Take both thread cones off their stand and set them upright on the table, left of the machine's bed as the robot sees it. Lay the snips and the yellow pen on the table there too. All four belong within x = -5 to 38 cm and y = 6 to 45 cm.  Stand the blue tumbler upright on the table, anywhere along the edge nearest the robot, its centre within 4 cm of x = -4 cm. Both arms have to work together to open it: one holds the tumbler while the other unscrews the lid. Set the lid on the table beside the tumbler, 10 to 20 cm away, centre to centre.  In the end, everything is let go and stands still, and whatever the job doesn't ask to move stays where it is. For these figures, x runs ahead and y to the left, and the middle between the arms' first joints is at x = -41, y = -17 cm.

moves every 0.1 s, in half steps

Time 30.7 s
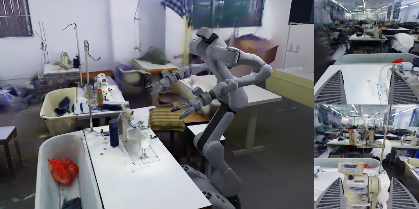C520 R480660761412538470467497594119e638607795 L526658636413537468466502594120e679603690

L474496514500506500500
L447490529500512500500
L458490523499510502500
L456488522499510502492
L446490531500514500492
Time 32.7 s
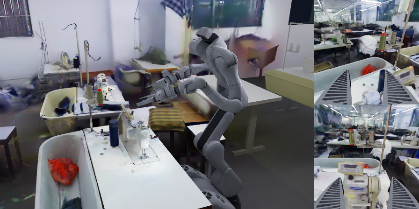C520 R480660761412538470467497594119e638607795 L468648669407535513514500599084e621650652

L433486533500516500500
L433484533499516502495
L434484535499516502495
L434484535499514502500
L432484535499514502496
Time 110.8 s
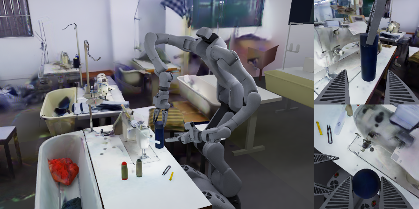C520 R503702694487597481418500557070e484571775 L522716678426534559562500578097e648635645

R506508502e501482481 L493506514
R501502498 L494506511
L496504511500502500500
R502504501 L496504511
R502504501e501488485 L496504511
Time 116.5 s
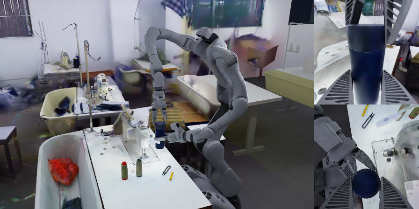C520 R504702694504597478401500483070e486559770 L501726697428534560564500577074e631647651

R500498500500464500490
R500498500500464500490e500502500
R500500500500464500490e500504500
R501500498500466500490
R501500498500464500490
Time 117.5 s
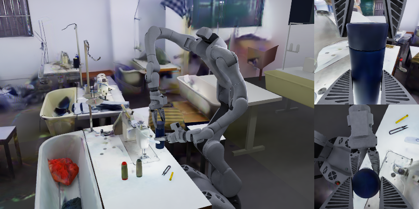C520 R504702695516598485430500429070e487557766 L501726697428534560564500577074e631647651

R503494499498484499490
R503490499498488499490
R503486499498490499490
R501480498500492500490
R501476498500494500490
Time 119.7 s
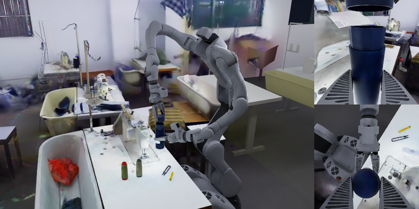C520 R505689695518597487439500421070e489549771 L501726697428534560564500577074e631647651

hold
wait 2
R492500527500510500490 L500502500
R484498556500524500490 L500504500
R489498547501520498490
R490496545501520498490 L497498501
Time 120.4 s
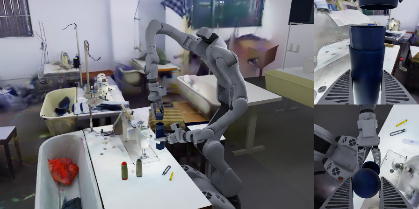C520 R502688702516598485431500428070e489547778 L502727697428535560564500577074e630647651

R486498561501528498490 L497500501
R485498565500530500490e506500577
R484496562498530499490e510504583 L497502501
R485498571499532497490
R485496563501530498490
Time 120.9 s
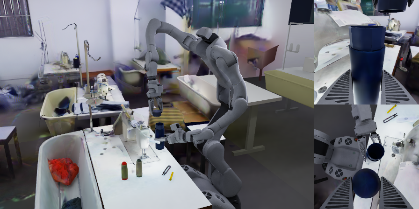C520 R498688719512597481415500447070e491547796 L501727697428534560564500577074e630647651

R485506558500528500490
R485518565500530500490
R488520562499528497490e522532574
R492538540499520497490e508552554 L502502501500500500527
R494562528501516498490 L502502501500500500527
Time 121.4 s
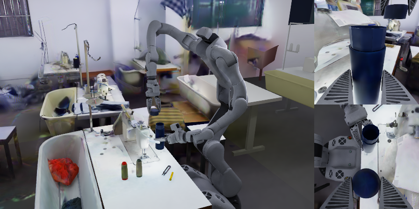C520 R494694731507597479406499465070e495553809 L501727697428534560564500577087e630647651

R501576526501514498490 L502502501500500500523
R505578515501508498490
R511580506e486572497
R511580500e486574493
R511586506
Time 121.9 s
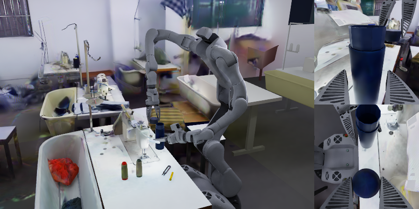C520 R493712733506597478405499469070e492567808 L501727697428534560564500577100e630647651

R509584503
R509582499
R508582501 L519492483
R506582500 L540482468
R508560501e501552492 L536482471
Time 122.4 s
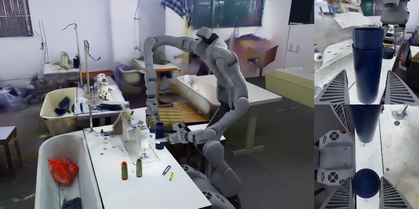C520 R492730732506597478405499469070e490580803 L505726693428534560564501577100e633645650

R508550501e503546497 L540482472
R506552507 L549476460
R506546507 L545482465
R508538501 L546482468
R507538498 L551476461
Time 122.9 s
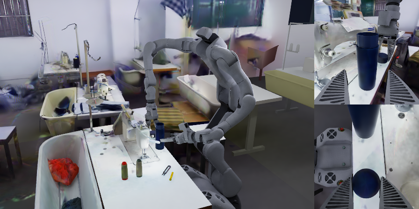C520 R491739732506597479405499470070e490588802 L515721685427534560564501577100e641640647

R506528500 L537484475
R510518502 L530488483
R509512499 L530482477
R507508498501500498517 L521488482
R505506498500500500517 L510496495
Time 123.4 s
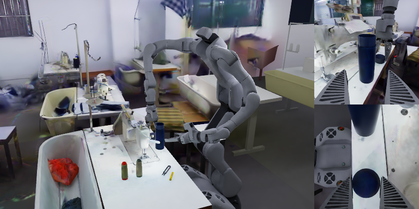C520 R491742732506598479405500470077e490591800 L522718680428534560564501577100e646636645

R506504500500500500514 L503496499
R508504503 L501496498
R508504503 L501496498
R508504503
R506504502
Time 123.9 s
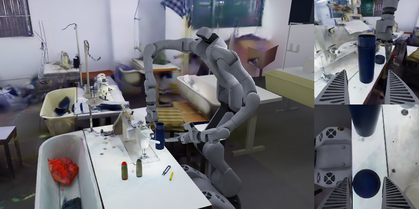C520 R491743732506597479405500469085e490591801 L522718680428534560564500577100e646636645

R505472504
R507442505
R507424509
R510424514e513454547
R511432517e518462549
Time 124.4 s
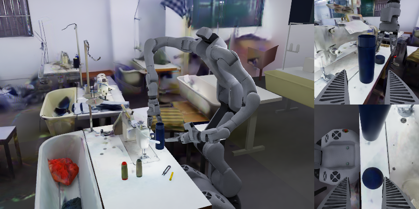C520 R496730734507598479405501469085e491583806 L522718680428534560564500577100e646636645

R503456510
R503464510
R509466512
R505466508
R502470507
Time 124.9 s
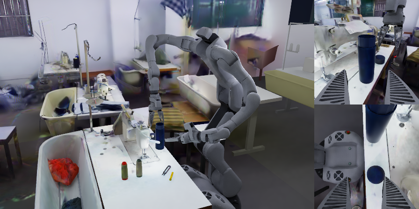C520 R499721737507598479405501469085e494577812 L522718680428534560564500577100e646636645

R502476507
R500480506
R500484506
R500486504
R500488504
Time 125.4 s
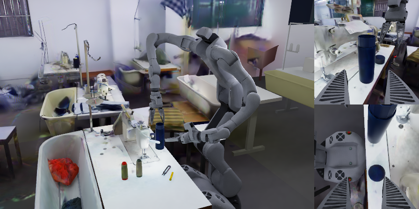C520 R500717738507597479405500470085e495574815 L522718680428534560564500577100e646636645

R499488504
R499488504
R499492502
R499496502
hold
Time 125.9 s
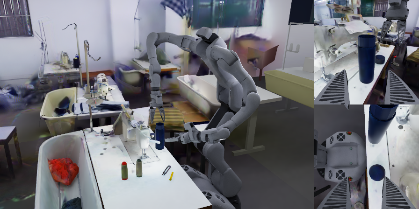C520 R500716739507597479405500470085e496573816 L522718680428534560564500577100e646636645

R497498501
R497498501
R497498501
hold
hold
hold
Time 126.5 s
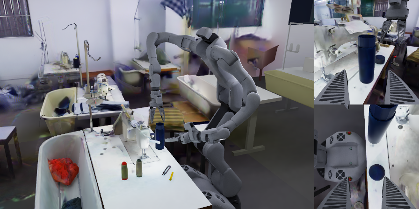C520 R500716739507598479405500470085e496573816 L522718680428534560564500577100e646636645

hold
hold
hold
hold
hold
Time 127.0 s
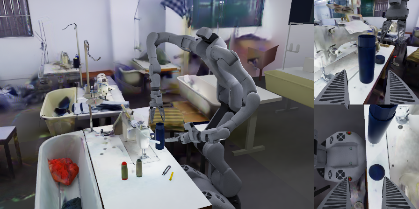C520 R500716739507598479405500470085e496573816 L522718680428534560564500577100e646636645

hold
hold
hold
hold
hold
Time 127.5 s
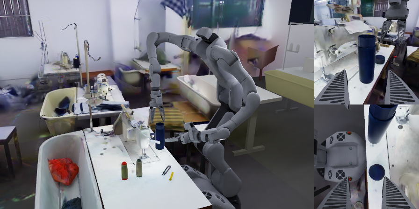C520 R500716739507598479405500470085e496573816 L522718680428534560564500577100e646636645

done
